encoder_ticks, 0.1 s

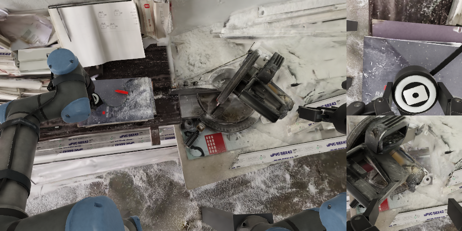R joints -73 -55 -112 -76 83 16, 379 -368 423, 47 0 -88, -2 -100 -1, 88. L joints -74 -100 -112 -57 89 -87, 527 311 122, 1 -2 -100, 98 20 1, 58. Camera 182 68 1030, 29 -7 -95, -3 -100 7
1218,1423,772,1184,2988,2227,88,1201,908,771,1395,3064,1056,58

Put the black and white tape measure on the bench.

1218,1423,772,1184,2988,2227,88,1269,919,777,1377,3068,1362,18
